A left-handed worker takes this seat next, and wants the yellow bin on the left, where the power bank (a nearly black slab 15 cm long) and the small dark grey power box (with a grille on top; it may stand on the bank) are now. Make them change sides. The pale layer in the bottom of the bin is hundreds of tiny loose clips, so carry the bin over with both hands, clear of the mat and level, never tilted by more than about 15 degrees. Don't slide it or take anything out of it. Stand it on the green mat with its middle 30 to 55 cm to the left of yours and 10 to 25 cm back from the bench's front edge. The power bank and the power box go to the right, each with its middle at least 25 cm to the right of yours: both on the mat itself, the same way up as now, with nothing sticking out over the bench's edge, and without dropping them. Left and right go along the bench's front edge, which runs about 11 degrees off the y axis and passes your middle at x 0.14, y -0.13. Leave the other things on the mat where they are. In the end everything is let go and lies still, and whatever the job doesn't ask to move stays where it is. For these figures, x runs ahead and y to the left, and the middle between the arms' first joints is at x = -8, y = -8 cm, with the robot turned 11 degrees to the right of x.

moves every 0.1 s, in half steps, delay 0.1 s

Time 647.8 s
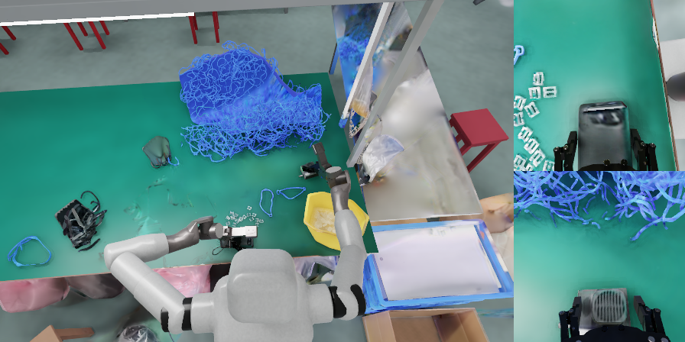C560 R573824452475571565593500535069e593769328 L489831355544589509501510401070e393738314

R512448484 L492474500
R521452471501498501500 L496450499
R533448452499496504500 L498424496500500497500
R547454451499494504500 L527428503501502493500
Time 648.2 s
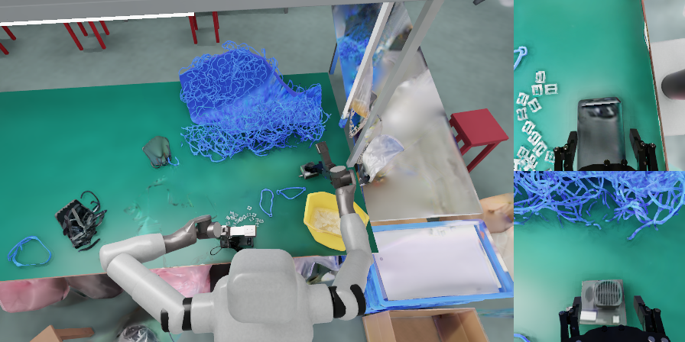C560 R575814446474571565593501536069e599770323 L487824354544589508501509400070e392736313

R546472452497492503500 L553450507500502492500
R542484457497494503500 L564464504500504492500
R543484458497494503474 L567472507500502492474
R543488455497494503474 L571480505498502490474
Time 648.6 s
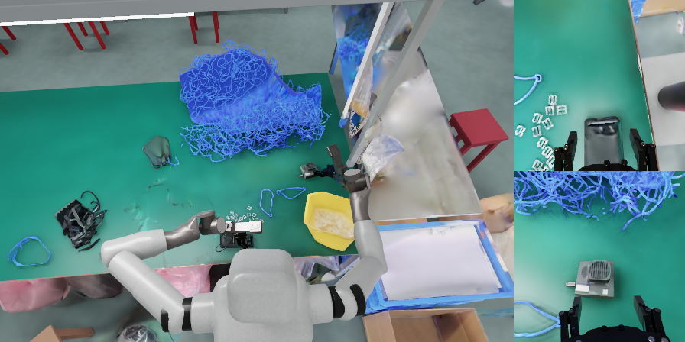C560 R583808437468572562591505541064e609768316 L497815354549587507500508400065e394735316

R545488457497494503483 L571484502498502490483e534530531
R543490455496492504500 L570486504497502492500e538532529
R546488455497492503500 L574484505497502492500
R545488457497494503500 L571484505498502490500
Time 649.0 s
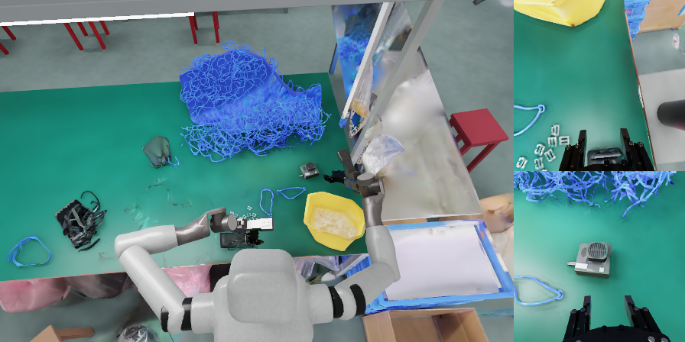C560 R591806428462572558588509546044e617764309 L511812355554584505499506400044e401740322

R542488454496494504500 L571482505498502490500
R540488453496494504500 L572480504498502490500
R542488454497494503500 L572478504498502490500
R539488454497492503500 L570478504497502492500
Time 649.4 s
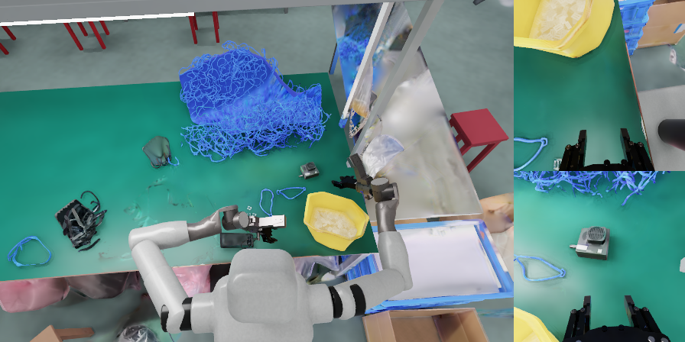C560 R599804419457572554586513550044e624760302 L526808356560580503497505400044e410743328

R539486451497492503500 L570476504497502492500
R539486451497494503500 L568476505497502492500
R537486450496494504500 L568476505497502492500
R537484450494492503500 L568472505498502490500e549522515
